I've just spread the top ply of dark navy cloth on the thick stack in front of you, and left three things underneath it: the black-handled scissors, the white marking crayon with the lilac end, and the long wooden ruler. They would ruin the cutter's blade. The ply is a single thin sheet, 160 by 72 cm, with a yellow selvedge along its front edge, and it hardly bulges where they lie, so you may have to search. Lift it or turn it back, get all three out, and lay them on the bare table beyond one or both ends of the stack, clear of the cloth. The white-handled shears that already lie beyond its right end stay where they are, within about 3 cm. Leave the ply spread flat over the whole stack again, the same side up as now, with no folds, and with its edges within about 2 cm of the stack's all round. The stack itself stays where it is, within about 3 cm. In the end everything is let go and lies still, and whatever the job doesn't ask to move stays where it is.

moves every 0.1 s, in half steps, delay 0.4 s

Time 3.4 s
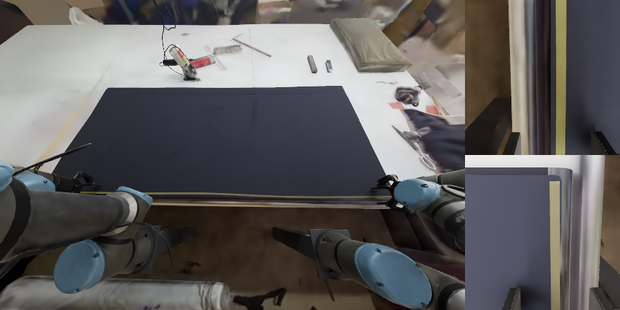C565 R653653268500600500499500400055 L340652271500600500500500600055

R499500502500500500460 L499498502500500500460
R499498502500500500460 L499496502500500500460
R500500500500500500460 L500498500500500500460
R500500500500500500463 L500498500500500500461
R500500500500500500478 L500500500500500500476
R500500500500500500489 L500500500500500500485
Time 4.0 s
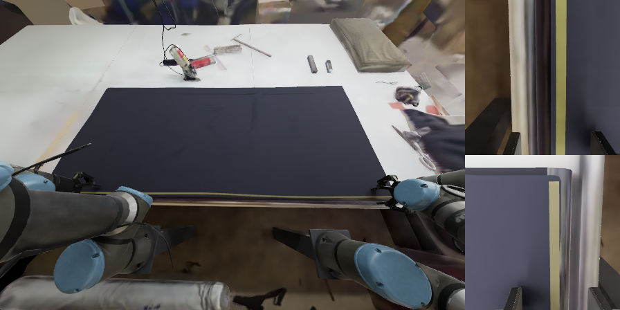C565 R653653268500600500499500400045 L340652271500600500500500600048

R500500500500500500492 L500500500500500500492
R500500500500500500492 L500500500500500500492
R500484500500500500492 L499486502500500500492
R502468501 L497472501
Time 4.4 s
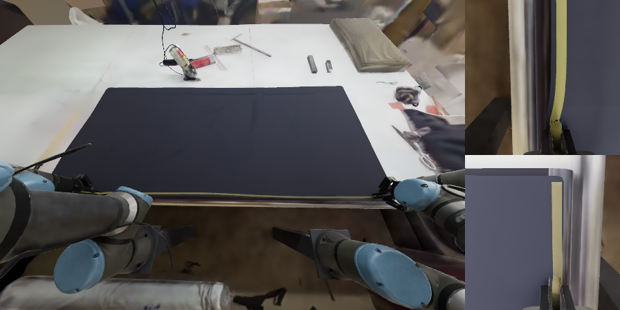C565 R653653268500600500499500400009 L341652272500600500500500600009

R503432505 L497436503
R504408508 L498412506
R504374518 L496378518
R503360528 L497362528
R500354549 L497354547
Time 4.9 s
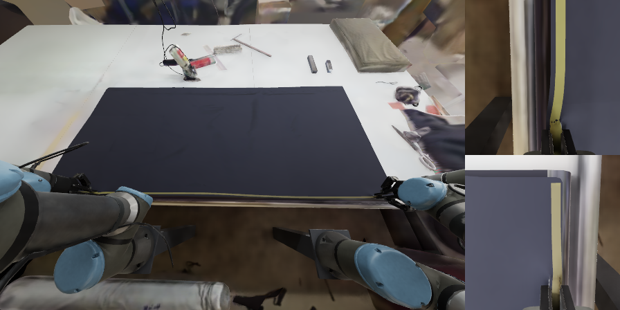C565 R653650268500600500499500400009 L341649272500600500501500600009

R501358559504500499492 L499358559504500501492
R502364575507500498492 L498364573506500502492
R500370580507500498492 L498368580508500503492
R499376590508500496492 L500374589508500503492
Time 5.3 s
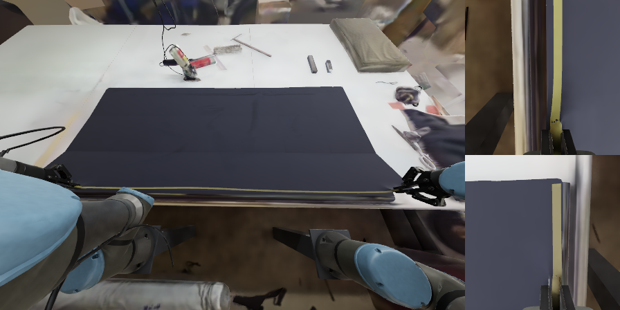C565 R653628272500600500499500400009 L340628275500600500500500600009

R500378593510500497492 L500378593509500503492
R503382598511500498492 L500384599511500504492
R501384602511500498492 L499386603511500504492
R501392610514500496492 L501392608512500502492
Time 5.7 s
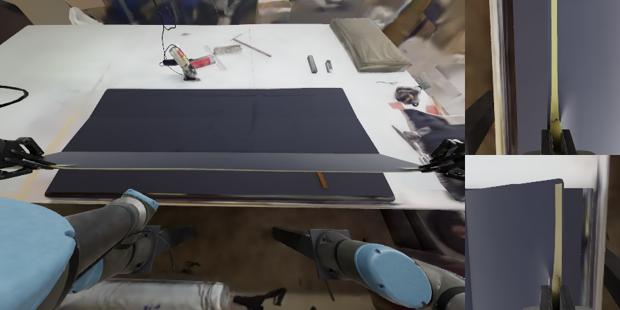C565 R653606283501600503499503400009 L340606286500600503501497600009

R499396614515500494492 L500394612514500503492
R502404619516500495492 L500404618516500503492
R501406623516500495492 L500408625518500504492
R503416630519500494492 L500418631520500505492
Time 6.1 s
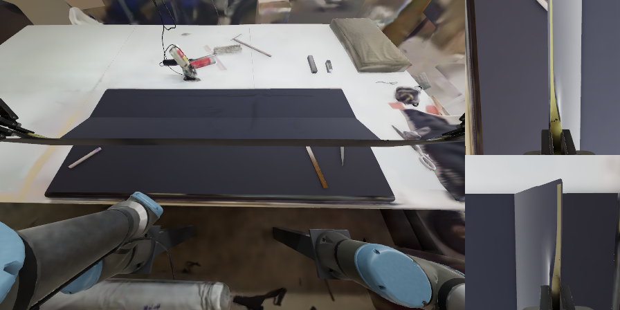C565 R654581303503599510500510401009 L341581307497599511501489599009

R501420635521500494492 L501422635521500505492
R501430640523500493492 L499432639523500508492
R500436644525500494492 L501436642523500506492
R501446646524500491492 L500446644525500506492
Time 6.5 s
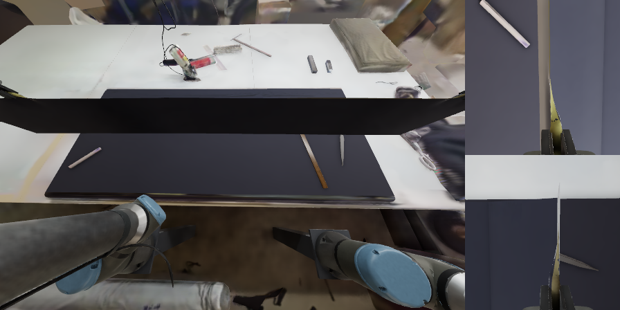C565 R654564325506598520500520402009 L341564328495598521501479598009

R502450649525500494492 L501450648525500506492
R502460651523500493492 L500462650525500506492
R501466652525500494492 L499466652525500506492
R501476654524500491492 L499476654523500506492
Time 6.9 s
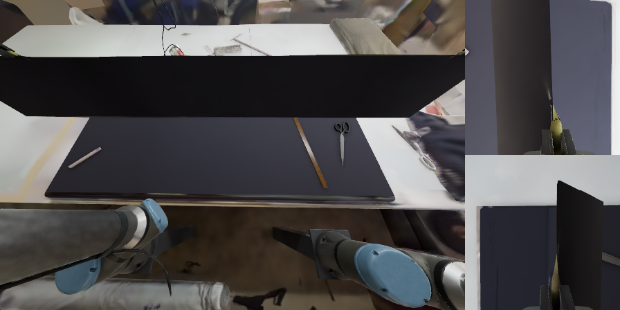C565 R654551351510593534501535406009 L341551354492593535502465594009

R502480655526500492492 L501482654523500506492
R502490655523500493491 L501492654521500505492
R501494654521500494491 L499496654521498505492
R501502654518500496491 L498504656519498506492
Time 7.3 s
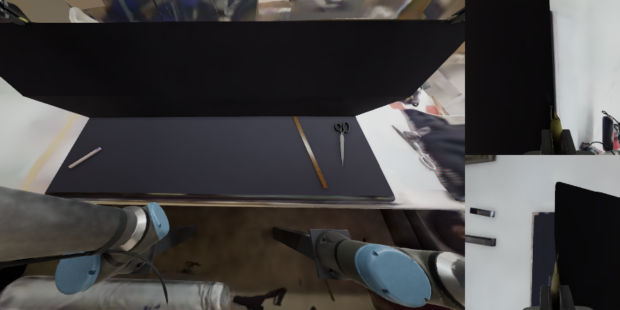C565 R654545375513588547503547412009 L341544378489587548504452588009

R501508654516500495491 L499510654517500506492
R503520653512500496491 L499522652513500504492
R502528651510500497491 L499528652509500503492
R501554633 L499554635
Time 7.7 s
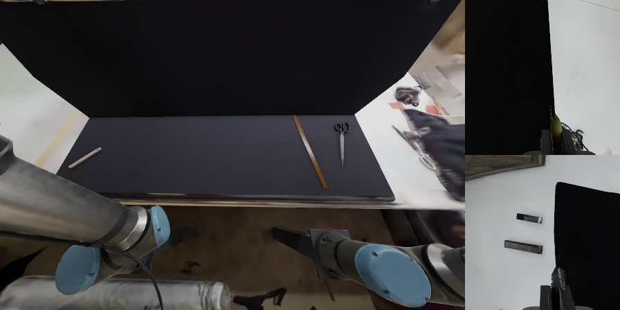C565 R654542403516579559505559420009 L342542406486579560505440580009

R502574619 L498572618
R502610577498500499491 L498610575496500499492
R501628547496500501491 L499630548494500498492
R499648496486500504491 L499650497484500497492
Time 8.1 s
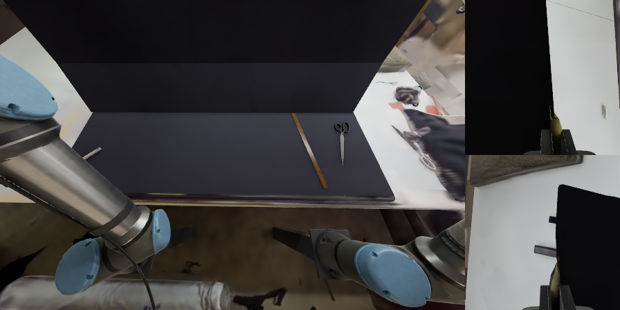C565 R654546434518573566507566425010 L342546437483572567507433574009

R499644472479500506491 L499652472479500495492
R501642435465500509491 L499644434467500493492
R500624418460500512491 L497626416459500490492
R501612397451500515491 L497614396451500488492
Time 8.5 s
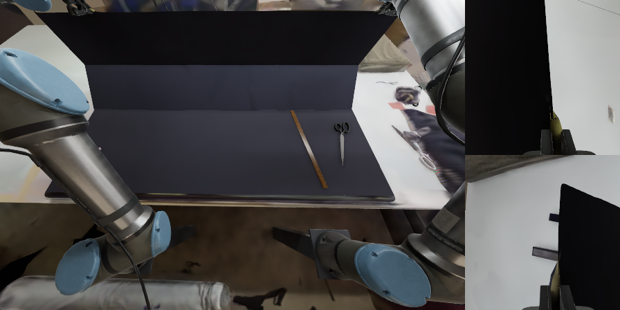C565 R654563447518573566507566425010 L342562450484573566507434575009

R499608390449500514491 L497610389448500486492
R500606388451500515492 L499608386449500487492
R499608390453500514492 L497608389451500488492
R500616399460500512492 L498622400459500490492
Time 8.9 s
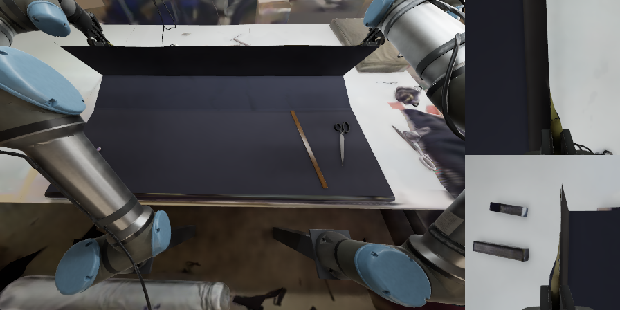C565 R654591436513587547503547412009 L342591439488587548504452588009

R499620409467500510492 L497626408467500493492
R499638428477500507492 L499642428475500494492
R500640443482500504492 L499644441480500495492
R501632465489500502492 L500632464489500496492
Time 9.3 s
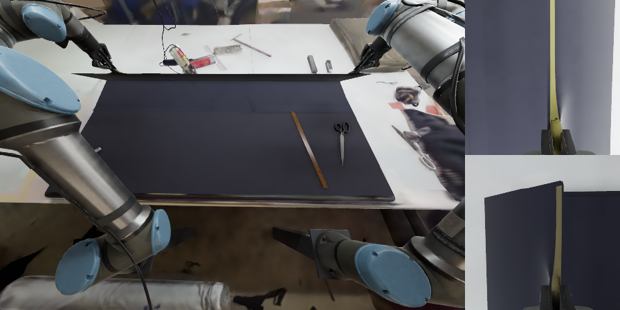C565 R654611416505598518500518402009 L341611419496598519501481598009

R500618475490500503492 L499620472491500497492
R500584487 L498586487
R501560490 L499562491
R501528496 L497530495
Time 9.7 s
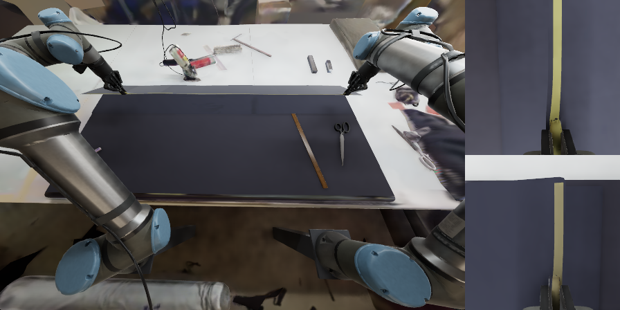C565 R654635403501600503500503400009 L341635406499600503501497600009

R503514499 L497516497
L499506497
L499504497
L499504497
